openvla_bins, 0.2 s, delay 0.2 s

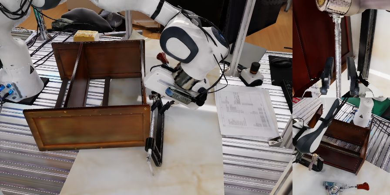R 40 42 918, -50 62 61, 86 42 28, 24. Camera 782, 0 -74 -67

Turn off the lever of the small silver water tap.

123 132 131 128 128 128 74
